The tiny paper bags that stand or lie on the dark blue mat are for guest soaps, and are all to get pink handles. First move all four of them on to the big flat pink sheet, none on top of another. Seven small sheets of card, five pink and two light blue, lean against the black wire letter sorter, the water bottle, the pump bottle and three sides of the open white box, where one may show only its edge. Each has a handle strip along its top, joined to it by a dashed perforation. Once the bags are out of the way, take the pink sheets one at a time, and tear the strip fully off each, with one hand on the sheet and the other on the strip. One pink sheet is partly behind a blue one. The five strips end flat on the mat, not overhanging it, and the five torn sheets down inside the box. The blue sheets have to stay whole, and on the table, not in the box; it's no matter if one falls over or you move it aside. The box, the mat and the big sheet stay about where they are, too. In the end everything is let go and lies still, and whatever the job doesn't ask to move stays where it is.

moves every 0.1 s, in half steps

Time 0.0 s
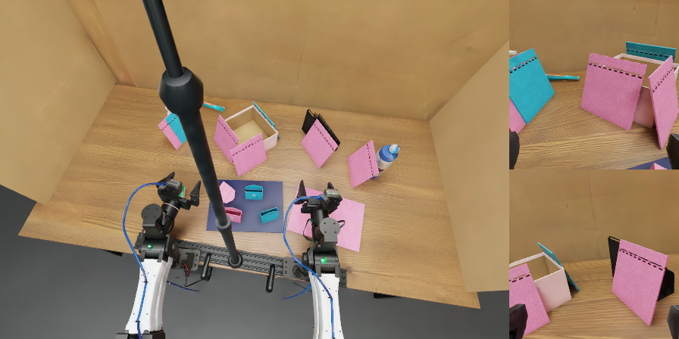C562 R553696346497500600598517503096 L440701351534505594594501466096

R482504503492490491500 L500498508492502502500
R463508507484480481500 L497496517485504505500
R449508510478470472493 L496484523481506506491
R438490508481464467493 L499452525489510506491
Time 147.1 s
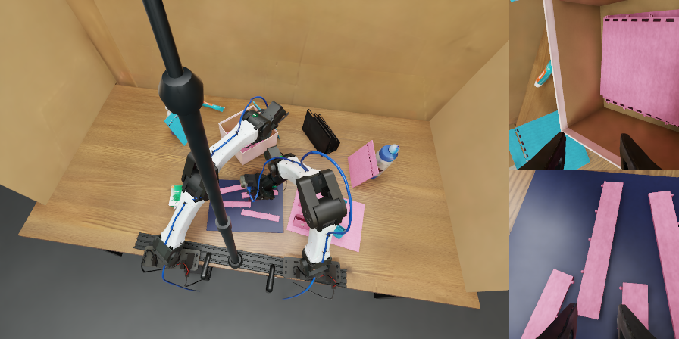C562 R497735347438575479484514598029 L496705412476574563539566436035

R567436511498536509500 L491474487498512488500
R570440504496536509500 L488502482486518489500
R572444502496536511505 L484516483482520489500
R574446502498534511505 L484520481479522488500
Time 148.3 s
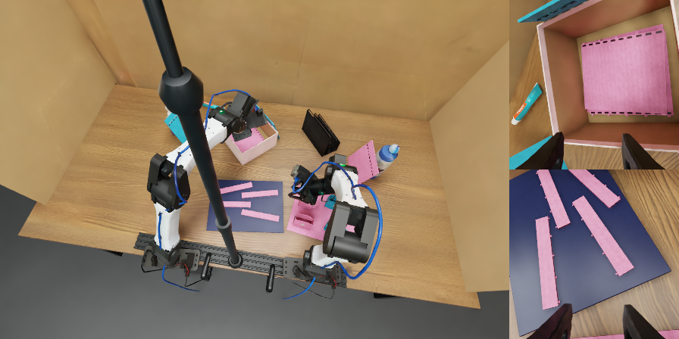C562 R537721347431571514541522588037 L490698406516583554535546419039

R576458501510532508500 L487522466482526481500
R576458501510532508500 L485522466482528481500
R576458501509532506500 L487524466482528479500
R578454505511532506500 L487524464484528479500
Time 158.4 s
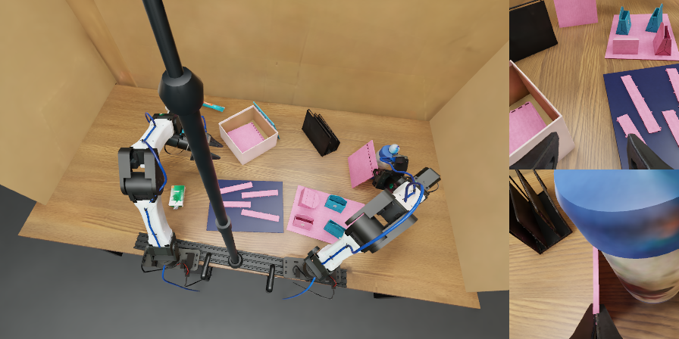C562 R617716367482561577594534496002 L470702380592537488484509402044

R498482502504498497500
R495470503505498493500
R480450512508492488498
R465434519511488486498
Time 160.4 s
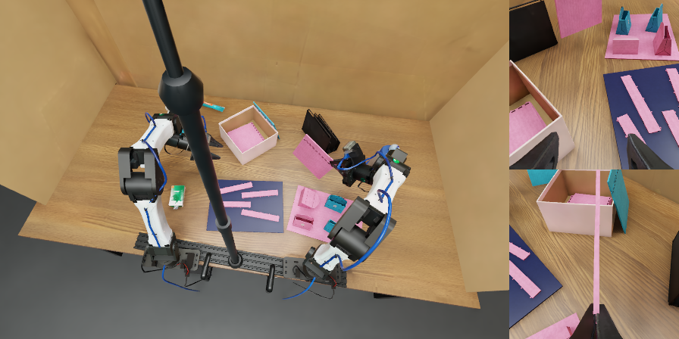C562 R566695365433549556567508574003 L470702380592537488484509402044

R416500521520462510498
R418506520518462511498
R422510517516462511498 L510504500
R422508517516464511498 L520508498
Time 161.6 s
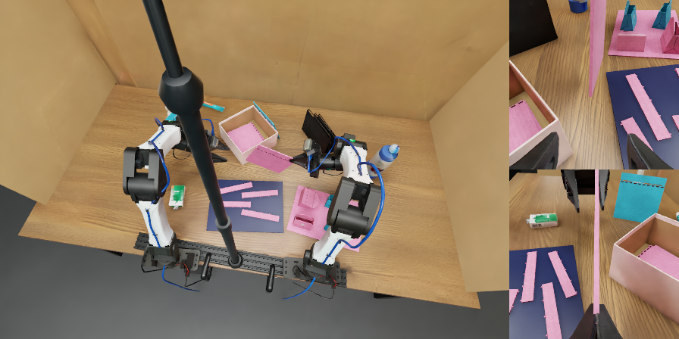C562 R532698368409535521521496598003 L476709381592538489486507401044

R476496515509488506498 L522480489
R481498516507490507498 L522480489
R482500514507492507498 L520480490
R484498513505492505498 L518480490
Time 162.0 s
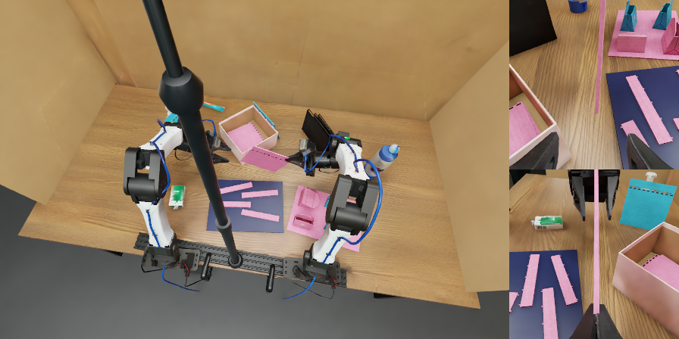C562 R529698368407533517516494598003 L477709381592538489486506401044

R484498513505492505498 L518480490
R485498515505492505498 L518478490506504499500
R490498510503496505498 L516478491506504499500
R496498511503498505498 L515478491506504499500
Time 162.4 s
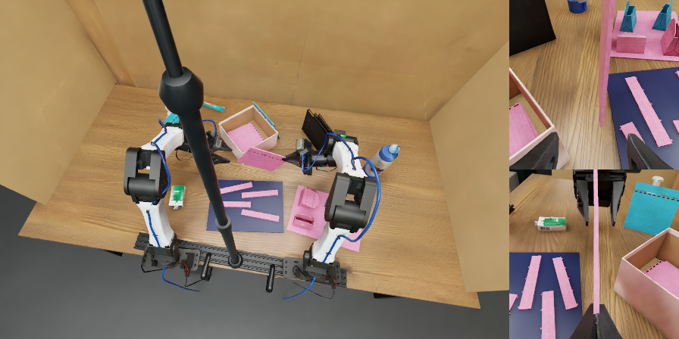C562 R526698369407533515513492599003 L478709380592538489486505401044

R500498510501500506498 L513478493506504499500
R500498510 L513478493506504499500
R500498510 L513478493506504499500
R500500510 L509478494506502499500
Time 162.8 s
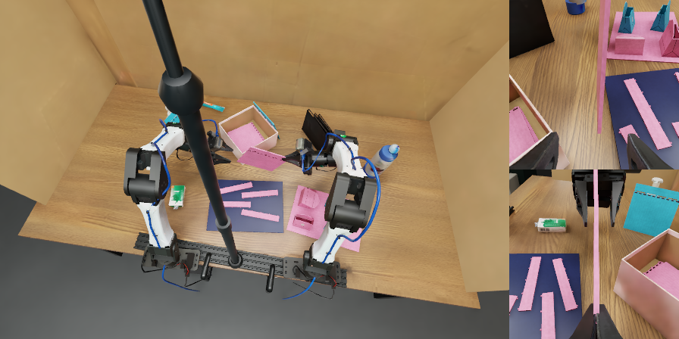C562 R526698369406532515513492599003 L479708380592538488485507401044

R502500510 L505484497
R501498506 L502492500
R501498504
hold
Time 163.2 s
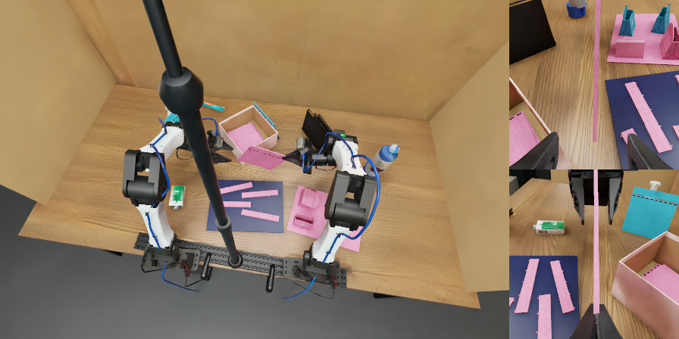C562 R526698370406531515513492599003 L479706380592538489485508402044

hold
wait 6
L522512496
L542520494500502500500
L557522487496502501489
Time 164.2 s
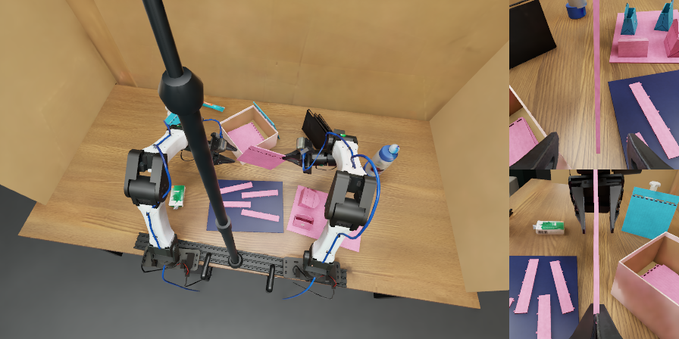C562 R526698370406530515513492599003 L484709380592537489483513402042

L557520487494500501489
L541516490491496504483
L527510493489494504488
L512504500493494505494
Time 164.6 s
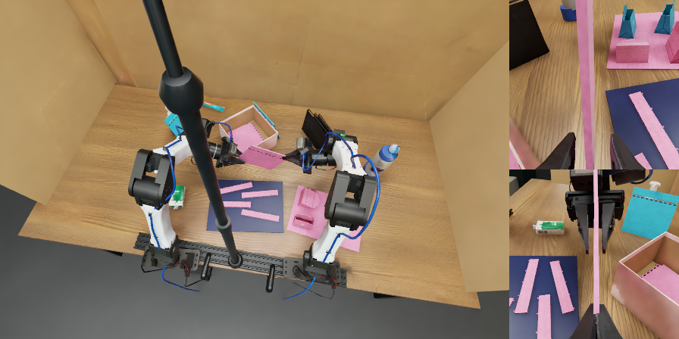C562 R526698370406530515513492599003 L492712378592537487482511402023

L504498501495496505500
L502496502499496504477
L501496504500498502478
L501496504502498502495
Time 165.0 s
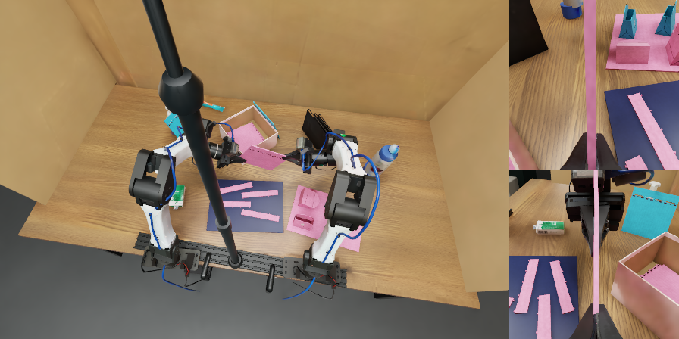C562 R526698370406530515513492599003 L493713378592537488483509402005

L500494502
R504496499500500498498 L498494502
R505490497499500496498 L498494500503498504500
R510482498502500491498 L492494502504498511496
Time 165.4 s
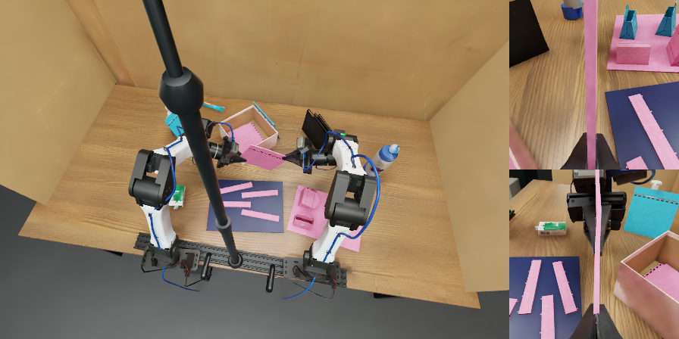C562 R526697370406531514513494599003 L493712378592537488483509402005

R514478497504500487498 L486496503503496518496
R517474495505500483498 L476496511508496531496
R526470495506502476498 L464496523517494544496
R533470493507502474498 L456496535527492554496
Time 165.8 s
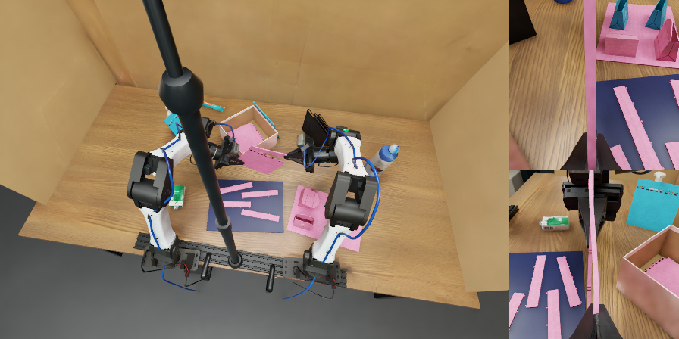C562 R528695369408537512512497599003 L490711375587548485483500401005

R535460491508502478498 L452486536529494555496
R539460492511502482498 L446478535529494555496
R540464494513502483498 L442476536528494558496
R536472495514502487498 L432476538525492556496
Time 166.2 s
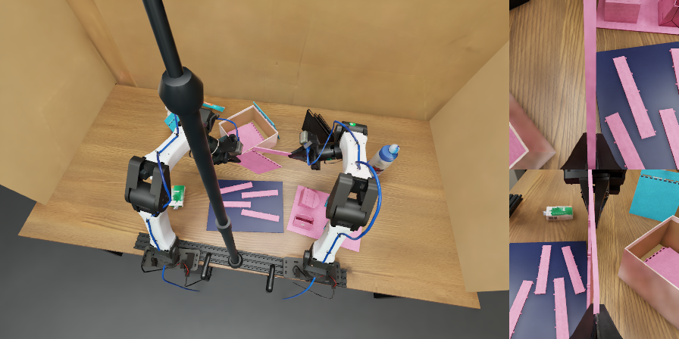C562 R531691368411544510510497599003 L487707374572568488482503402005

R530480498513504491498 L429480541525492552496
R528484498511504494498 L427484541523490546496
R528486498509506494498 L434490539519492535496
R527486501509506494498 L438488537518492531496
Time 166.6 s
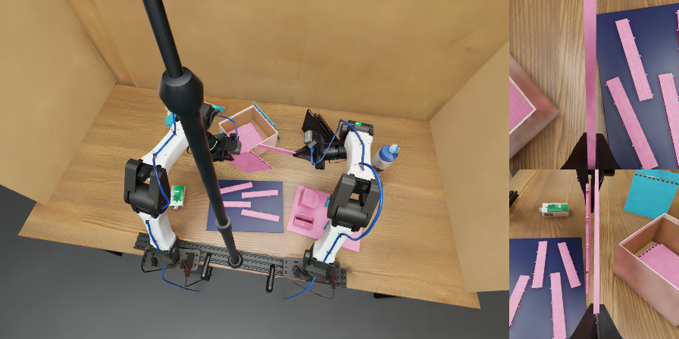C562 R535690368412545514513495599003 L481706376557582493484503401005

R509490496507500495498 L455478531517496523496
R503490495507498495498 L465472527516498519496
R503490493505498495498 L467472527516498517496
R503492493505498495498 L468472525515498515496
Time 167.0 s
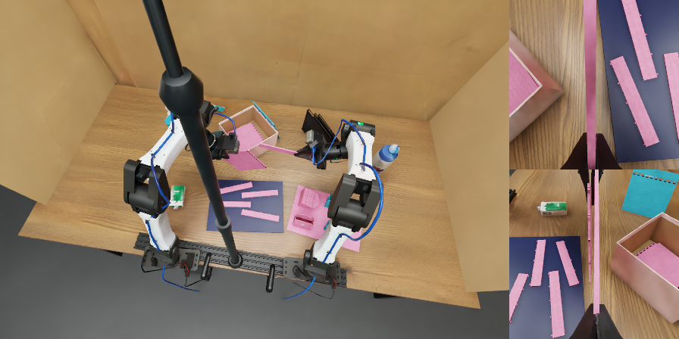C562 R536690368412546514513494599003 L477705377550587496484504401005

R501492496 L470470524513498514496
R501492496 L472470522513498512496
R501492496 L478472523514500507496
R500494498 L482476522511500506496
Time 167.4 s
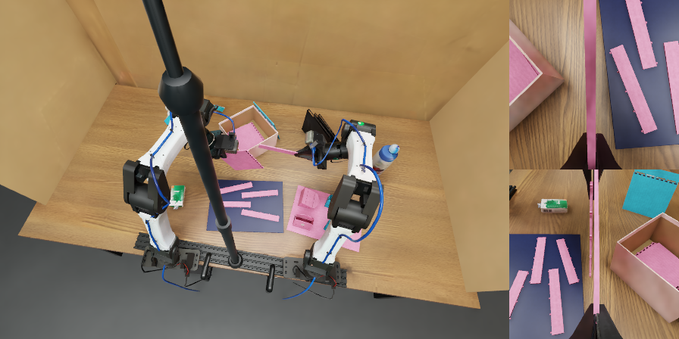C562 R536689368413547514512492599003 L475704377545589497484504401005

R500496500 L485476519511500504496
L488476521511500502496
L487480519509500502496
L489480516509500502496
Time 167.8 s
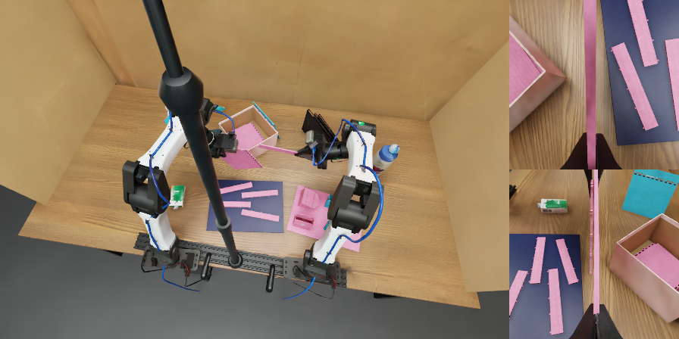C562 R536688368413547514512491599003 L474703378544590498484506401005

L489484516509498502496
L492492510
L495494505
L498494502
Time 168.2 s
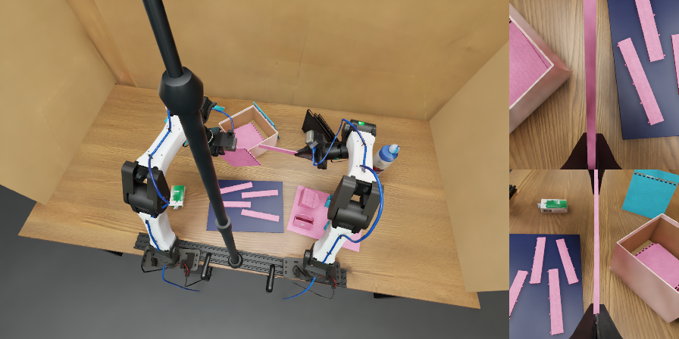C562 R536688368413547514512491599003 L473702379543590500484508402005

L500494502
L500494502
hold
hold
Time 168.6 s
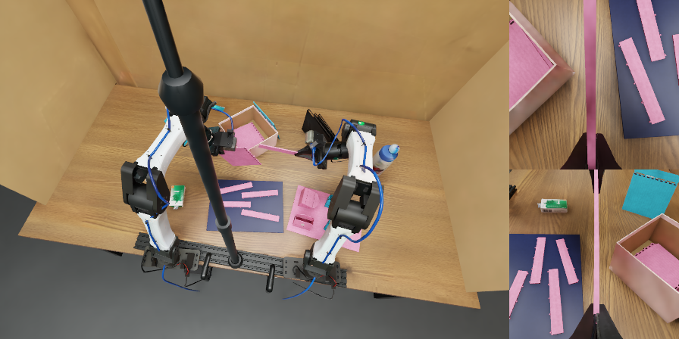C562 R536688368413547514512491599003 L473701379543590501485509402005

hold
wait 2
R485514485496498501498 L496482501502488508496
R472528471494496501498 L490464500506476519496
R461540459490496500498 L491444498513466526496
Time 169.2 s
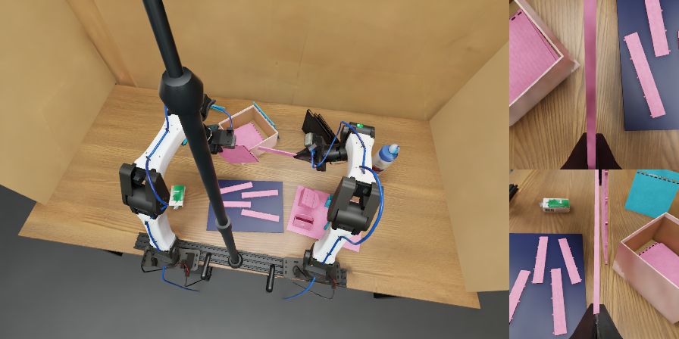C562 R535691365413547513511492599003 L472697380539592506490511401005

R452542454487496498498 L499434494518462531496
R451544450485498497498 L511442496520460531496
R453546450483500495498 L516452501525460532496
R453548450481500496498 L522470508527458531496
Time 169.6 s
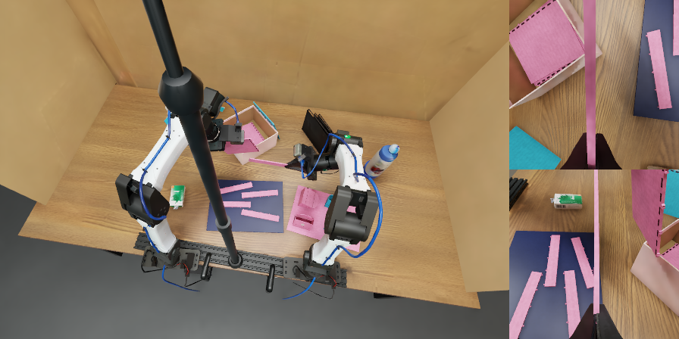C562 R527697359413549510508493599003 L476686379524594524502524403005

R453550450478500494498 L525478513529458531496
R453552450476502494498 L529486523532456528496
R456552452476502494498 L533494532536456528496
R457552449476502494498 L537512542536456528496
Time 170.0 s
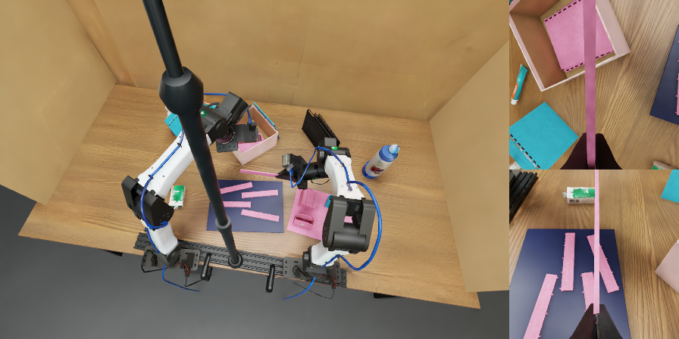C562 R520703352415552506506498600003 L483680380508590544513542410005

R457552449476502494498 L540526545534456530496
R457554449478502494498 L540532547536456530496
R455554450478502494498 L542528549540456529496
R457554449476502494498 L540526549542458526496
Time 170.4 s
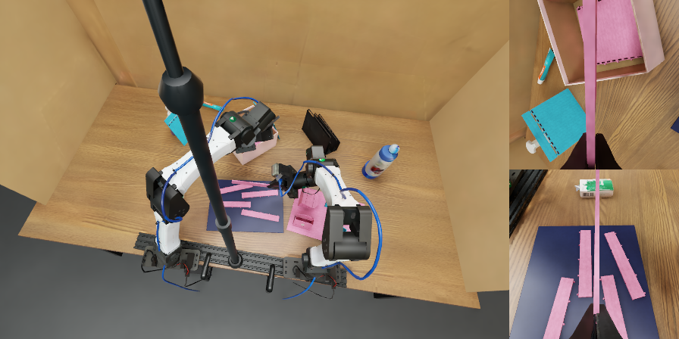C562 R512710346416555502504503600003 L491682385489580558522559423005

R459554449476502492498 L538526548544458526496
R459554449478502492498 L532532547544460526496
R459554447478502494498 L528536548546462528496
R461554447478502494498 L516546552539466523496
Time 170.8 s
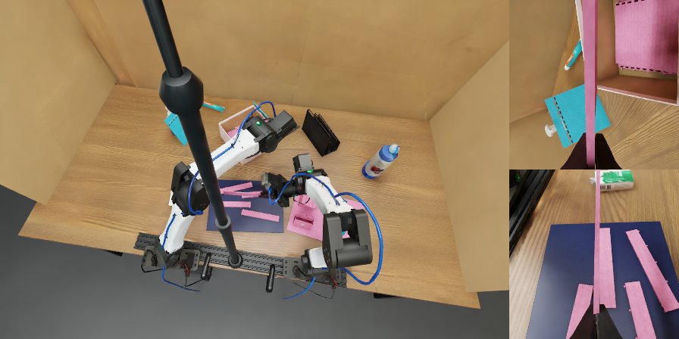C562 R505717339418557497501508600003 L498686392471566569527575440005

R463556446478502492498 L505554554532472518496
R463556448478502492498 L488562555514480509496
R463556448478504492498 L480568555498488502496
R466560450478506490498 L468576557485492499496
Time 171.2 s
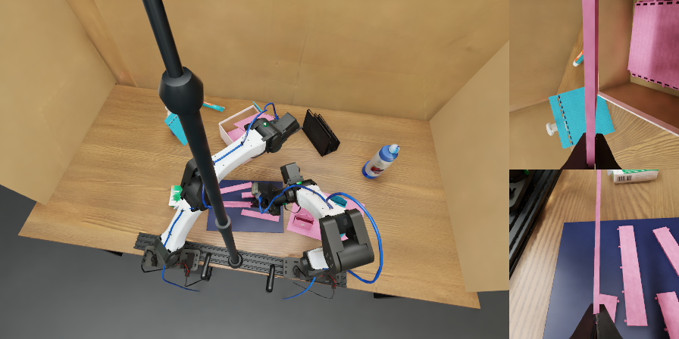C562 R498724332419558492499512599003 L497692400464560571532580449005

R470562449478506490498 L468588557477498496496
R475568454479508488498 L479602549473502497496
R479568457479510488498 L489606539471506498496
R491562465479510488498 L497596525474506501496
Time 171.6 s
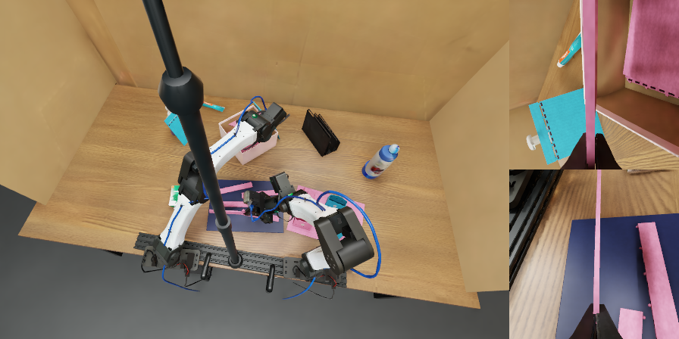C562 R492731327420560491500515599003 L491701409466568564537573442005

R500562471479508488498 L502588518478506500496
R502560479484506491498 L503578516482504500496
R502558479486504493498 L501572516484502499496
R506552478488504492498 L499572515486502501496
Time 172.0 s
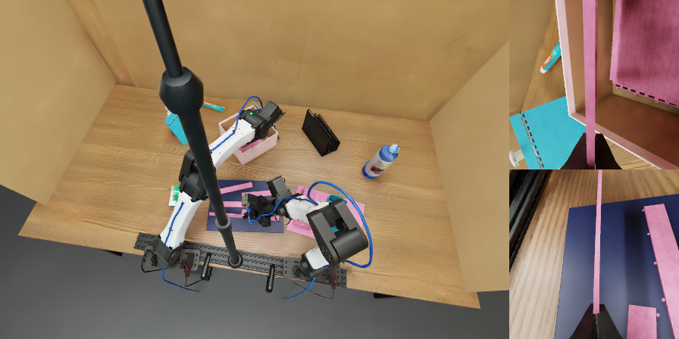C562 R491737327421561490503519598003 L490706412469574560538568437005

R506546478489502494498 L498568513486502503496
R504540481491502494498 L499562506487502505496
R506538478491502496498 L499564504487502505496
R506536478491502496498 L499562506489500504496
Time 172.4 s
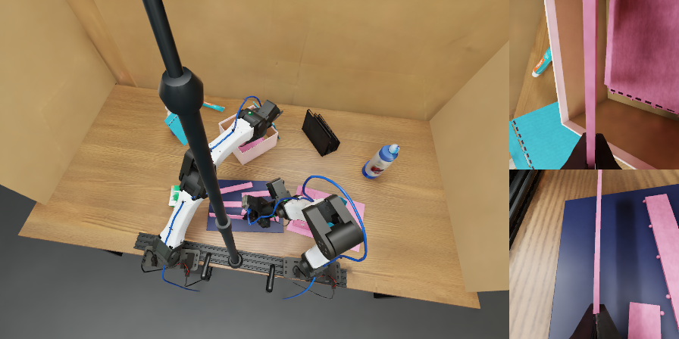C562 R491741327421561491503519598003 L490709413471576558539565435005

R506538478491502496498 L497562507491500506496
R506534480491500496498 L498560509491500506496
R506528478491500494498 L497556505491500506496
R506524480493500495498 L498554500491500508496
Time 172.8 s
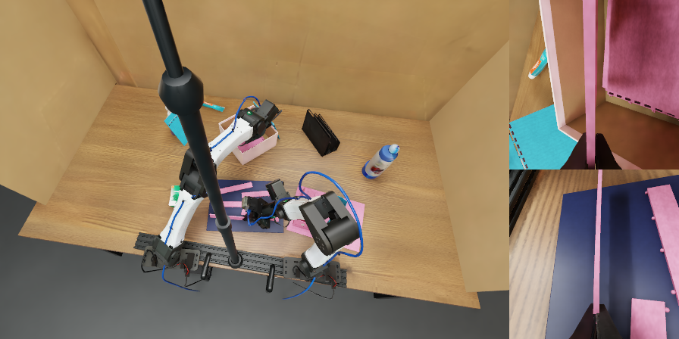C562 R491743326422561490504520598003 L489711414472577558540564434005

R506520480493500495498 L500550500493500507496
R507520482493500495498 L500548500493500507496
R507520482493502495498 L500548498491500508496
R507520482493500495498 L497544496493500507496
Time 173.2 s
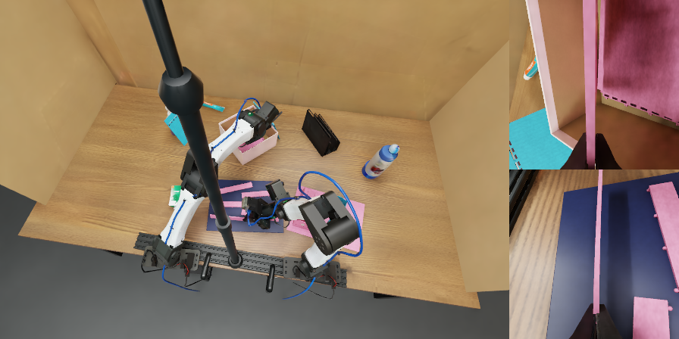C562 R491743325422562490504521598003 L490715415470577556539563433005

R505516485493500497528 L498524498495500505532
R502508491496500499528 L497506496498500502532
R501504494498500498517 L498502498500500502520
hold
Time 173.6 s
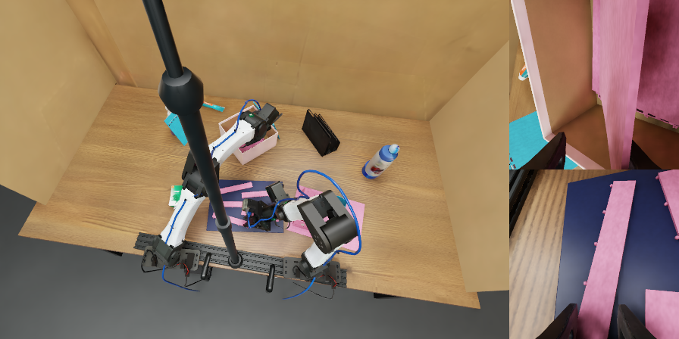C562 R492745324423563488504523597029 L490717415470578555538563432035

L497502496
L497502496
L497502496
hold
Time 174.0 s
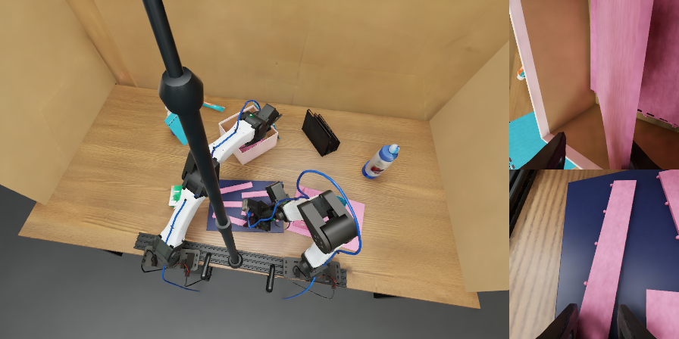C562 R492745324423563488504523597029 L489717414469578555538563432035

hold
L500496500
L502494500
L502494500
L502494500
L500494500
L500494500
L500494500
L500496500
L500496500
L500496500
L500496500
L500496500
L500496500
L500496500
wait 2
L500496500
L500496500
R496474511511500506500 L508470488507500503500
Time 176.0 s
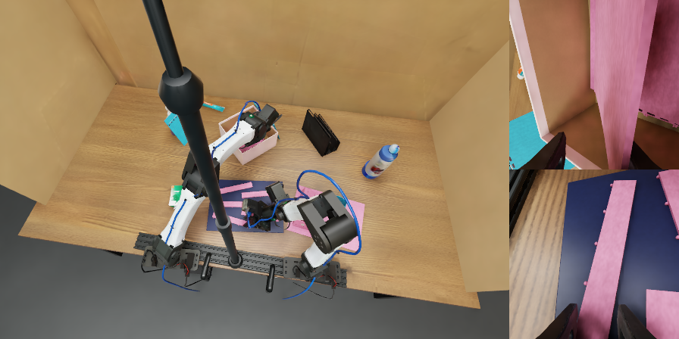C562 R492745324423563488504523597029 L489718414469577555537563432035

R492450520520502510500 L514446477511500506500
R497432535527508513500 L518424466518500509500
R505428546525514513500 L525412460522500508500
R520436551523520512500 L523420461522498508500
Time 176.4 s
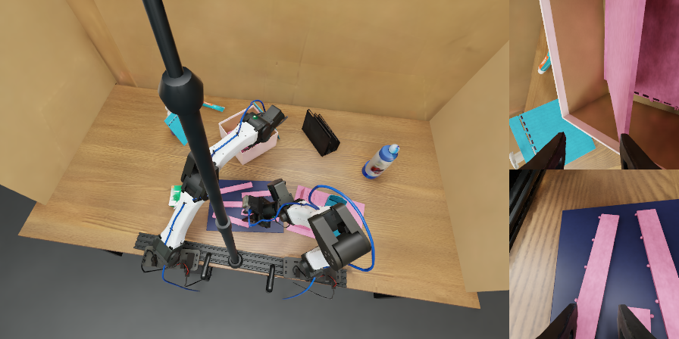C562 R491736328419559499507511599029 L492707409467572561533570436035

R534442557520522510500 L517434464520494510500
R540446559520524508500 L516446466520494510500
R544448559520524508500 L520444469524494508500
R546450556520524506500 L522436469525496505500
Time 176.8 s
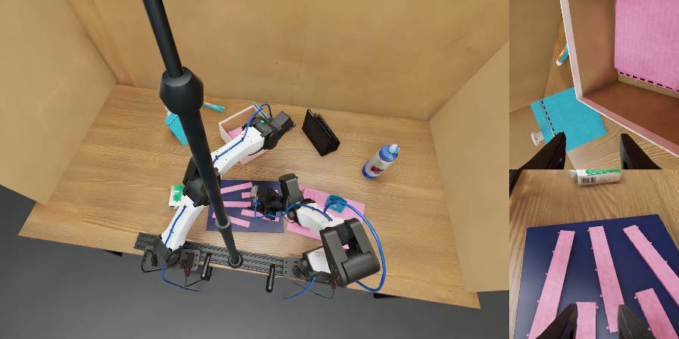C562 R497727338418554517520499598029 L495701403461564566527576442035

R547452554520524506500 L522430465527496505500
R547454554520524506500 L520428466527496503500
R550454555520524506500 L520430466527496503500
R534466540515516503500 L514448479520496500500
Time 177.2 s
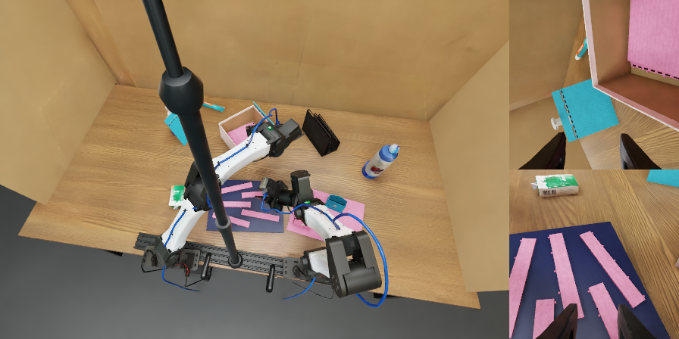C562 R505721346420550532532491594029 L498694396458556572522583448035

R519480523509508502500 L511460492518496497500
R507486513507502503500 L506466501513496493500
R506486511505502503500 L505470503511496494500
R506488511 L506474501509498492500
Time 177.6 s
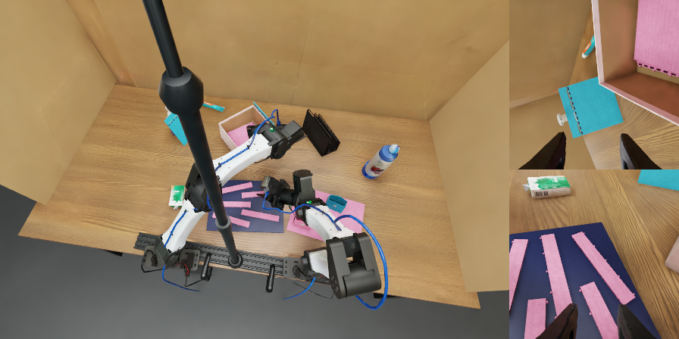C562 R506720347420549534534490593029 L499692396457553573523585452035

R504488509 L506478501509498494500
R502488508 L506484501505498495500
R499488506 L506486501505500495500
R499490504 L504496501
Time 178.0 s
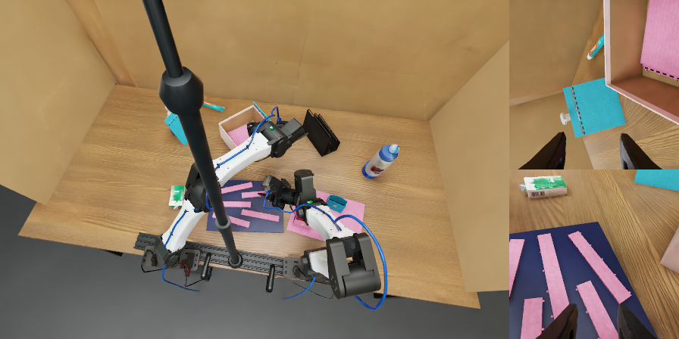C562 R506720347420549535535490593029 L499689396458552575526586455035

R496490503 L502506500
R499492504 L499508496
R499492504 L497508496
R499492504 L497508496
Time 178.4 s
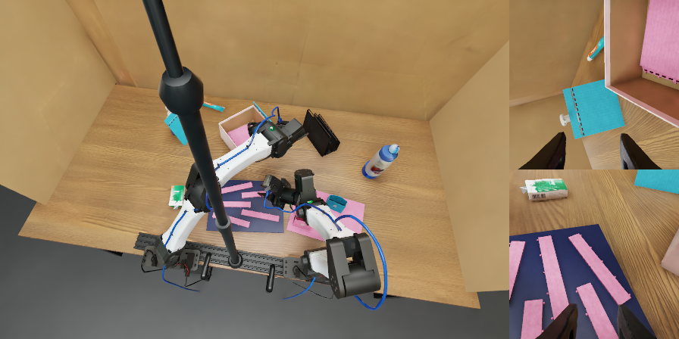C562 R506719348420548535535489593029 L500689396459552575526586455035

R498494502 L498506498
hold
hold
hold
hold
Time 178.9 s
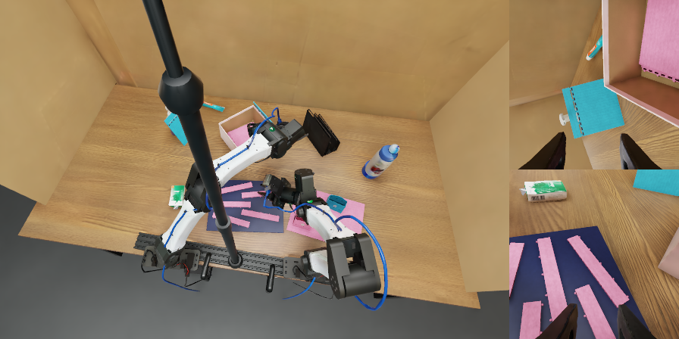C562 R506719348420548536535489593029 L499690396458552575526586455035

hold
hold
hold
hold
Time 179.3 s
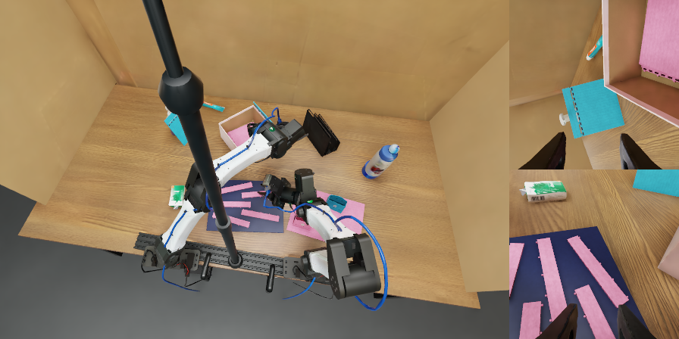C562 R506718348420547536535489593029 L499690396458552575526586455035

hold
hold
hold
hold
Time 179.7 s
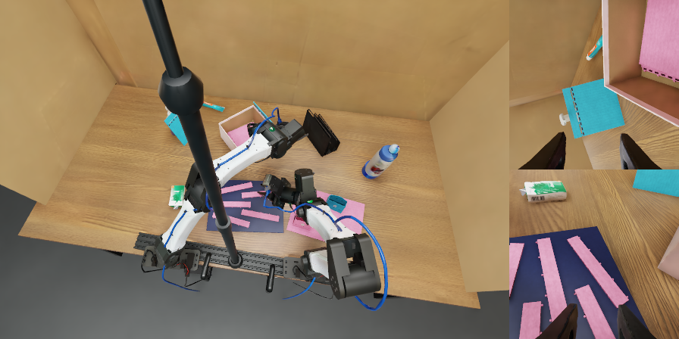C562 R506718348420547536535489593029 L499690396458552575525586455035

hold
hold
hold
hold
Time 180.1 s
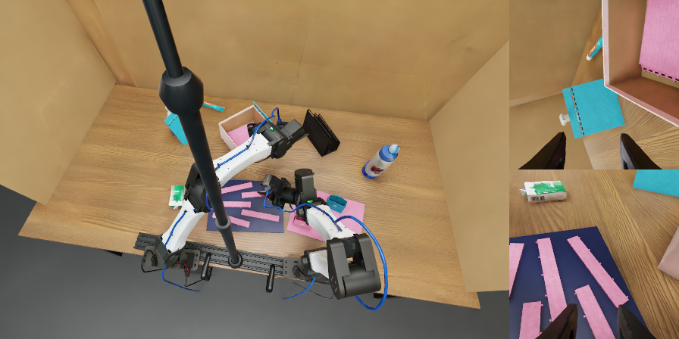C562 R506718348420547536535489593029 L499690396458552575525586455035

done
